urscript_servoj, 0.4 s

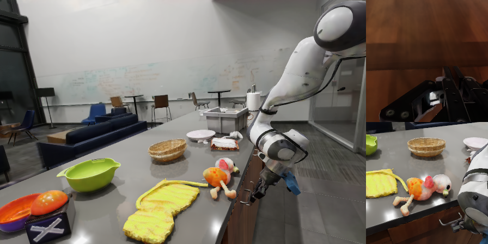R joints -8 33 12 -131 101 164 -138, 505 53 -116, 32 38 -87, -66 75 9, 9. Camera -25 573 404, 90 -37 -21, -39 -92 -8
servoj([-0.1401, 0.5838, 0.2098, -2.2882, 1.7658, 2.8594, -2.4157])
rq_move(229)

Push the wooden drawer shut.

servoj([-0.1172, 0.6113, 0.2214, -2.2332, 1.7445, 2.8765, -2.3545])
rq_move(228)
